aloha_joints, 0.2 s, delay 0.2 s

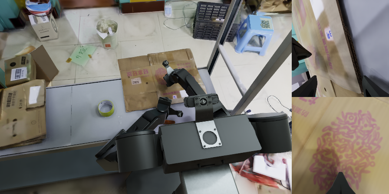R joints -29 -1 20 -66 -11 11 58, 555 -29 34, 49 30 -82, 50 -87 -2, 0. L joints 15 -19 -52 102 -46 -38 -35, 390 9 42, 73 -34 -59, -54 26 -80, 57. Camera -194 203 1113, 51 -7 -86, -15 -99 0
[0.268, -0.328, -0.904, 1.776, -0.808, -0.658, -0.611, 0.57, -0.501, -0.010, 0.354, -1.144, -0.185, 0.187, 1.011, 0.00]

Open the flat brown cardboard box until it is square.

[0.267, -0.322, -0.918, 1.748, -0.823, -0.637, -0.600, 0.57, -0.509, 0.002, 0.360, -1.112, -0.181, 0.191, 0.987, 0.00]
